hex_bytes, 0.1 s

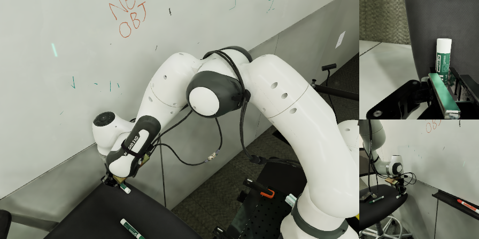R -227 992 662, 0 100 -1, -66 0 -75, 18. Camera 894, 0 70 71, 100 0 0

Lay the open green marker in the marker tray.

800800800800800800FFF
